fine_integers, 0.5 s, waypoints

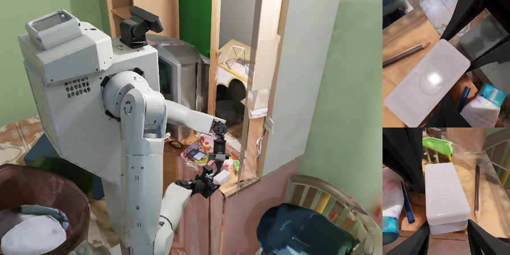R 376 -138 12, 93 2 -37, 2 -100 -1, 41. L 425 -101 32, -33 -38 -86, -79 62 4, 0. Camera -426 -1042 1155, 49 67 -56, 81 -59 0
37595,-13783,1238,-25898,-173,-17529,4118,42489,-10093,3176,11679,-23652,2713,0

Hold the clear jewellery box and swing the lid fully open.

37695,-13785,1337,-25900,-164,-17528,3326,42735,-10763,4798,11640,-23419,3453,0
